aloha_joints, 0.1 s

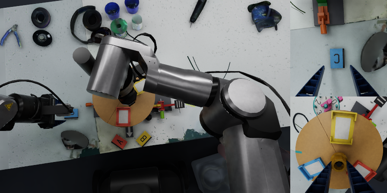R joints -78 -26 62 -81 -72 93 38, 371 7 179, -1 1 -100, -85 -52 0, 32. L joints -51 68 -72 -86 -81 -50 -16, 346 263 52, -1 -33 -94, -100 5 -1, 57. Camera 241 -57 859, 17 -2 -99, -11 -99 0
[-0.887, 1.184, -1.255, -1.498, -1.410, -0.878, -0.285, 0.57, -1.365, -0.460, 1.085, -1.417, -1.248, 1.623, 0.670, 0.31]

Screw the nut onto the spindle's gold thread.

[-0.887, 1.184, -1.255, -1.498, -1.410, -0.878, -0.285, 0.56, -1.367, -0.485, 1.106, -1.449, -1.264, 1.604, 1.122, 0.19]
